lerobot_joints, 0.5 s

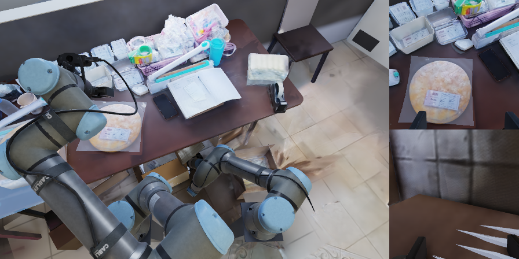R joints -43 -218 -44 29 91 -252, 524 88 -627, 40 43 -81, -76 -35 -56, 88. L joints -46 -53 -109 -85 71 41, 375 339 444, 51 1 -86, 0 -100 -1, 87. Camera -105 16 1074, 47 -1 -88, -3 -100 0
{"right_j1.pos": -43.4, "right_j2.pos": -217.8, "right_j3.pos": -44.2, "right_j4.pos": 29.2, "right_j5.pos": 91.1, "right_j6.pos": -252.2, "right_grip.pos": 100, "left_j1.pos": -45.5, "left_j2.pos": -53.0, "left_j3.pos": -109.0, "left_j4.pos": -85.2, "left_j5.pos": 71.2, "left_j6.pos": 40.6, "left_grip.pos": 100}

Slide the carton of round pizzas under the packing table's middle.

{"right_j1.pos": -41.3, "right_j2.pos": -217.1, "right_j3.pos": -45.6, "right_j4.pos": 30.1, "right_j5.pos": 89.6, "right_j6.pos": -249.6, "right_grip.pos": 100, "left_j1.pos": -45.5, "left_j2.pos": -53.0, "left_j3.pos": -109.0, "left_j4.pos": -85.2, "left_j5.pos": 71.2, "left_j6.pos": 40.6, "left_grip.pos": 100}
